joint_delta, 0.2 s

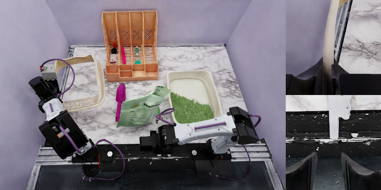R joints 93 91 67 -66 17 93, 3 -30 89, 28 1 -96, -2 -100 -2, 45. L joints 37 77 42 10 17 20, 338 520 148, 86 30 -41, 23 -95 -20, 11. Camera -176 61 928, 50 -2 -87, -2 -100 1

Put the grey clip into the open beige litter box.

R513515467523533526501 L503529492558539505489
